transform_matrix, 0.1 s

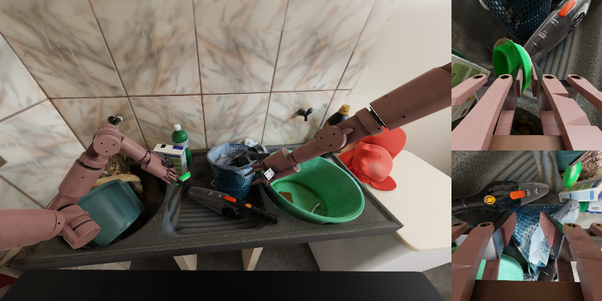R 467 -104 234, 24 58 -78, 51 61 61, 37. L 499 200 178, 18 -46 -87, -94 -34 -1, 12. Base. Camera 56 -1 716, 77 0 -63, 0 -100 0
right matrix: -0.828 0.505 0.242 0.467 0.542 0.612 0.576 -0.104 0.143 0.608 -0.781 0.234; gripper: 0.037
left matrix: 0.285 -0.942 0.178 0.499 -0.821 -0.336 -0.461 0.200 0.494 -0.015 -0.869 0.178; gripper: 0.012
base: 0.000 0.000 0.000

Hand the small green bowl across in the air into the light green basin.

right matrix: -0.896 0.409 0.173 0.465 0.424 0.672 0.607 -0.080 0.132 0.618 -0.775 0.236
left matrix: 0.031 -0.981 0.194 0.489 -0.861 -0.125 -0.493 0.184 0.508 -0.152 -0.848 0.179; gripper: 0.000
